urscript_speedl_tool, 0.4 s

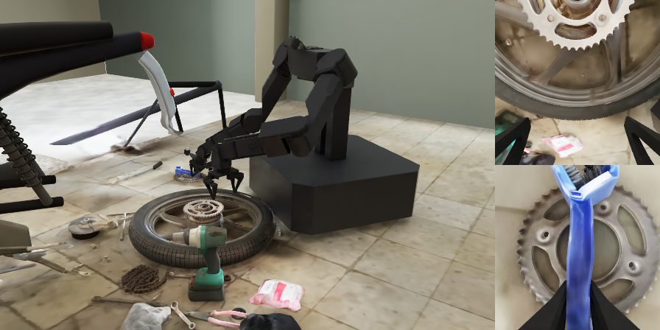R -291 878 2266, -40 89 21, 49 2 87, 22. L -89 682 1558, 1 100 -2, 76 1 65, 99. Camera 908, 0 34 94, 100 0 0

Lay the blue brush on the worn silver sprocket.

speedl(in_tool([-0.001, 0.001, 0.000, 0.00, -0.01, 0.00]), a=5) # right
rq_move(255) # right
speedl(in_tool([0.000, 0.000, 0.000, 0.00, 0.00, 0.00]), a=5) # left
rq_move(1) # left
